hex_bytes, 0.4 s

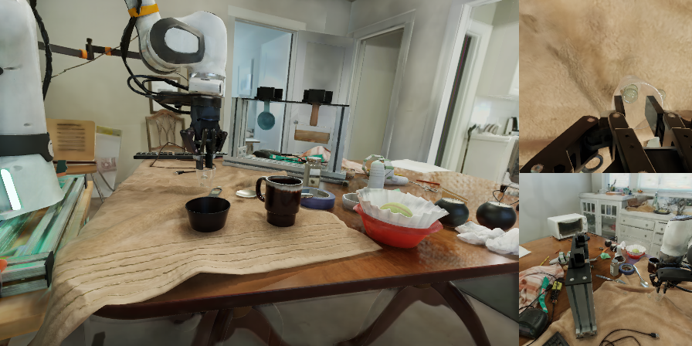R -133 137 651, -1 100 -2, 62 2 78, 23. Camera 210, 2 22 97, 100 -8 0

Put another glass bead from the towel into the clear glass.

8037FC7C87F18047FEA11
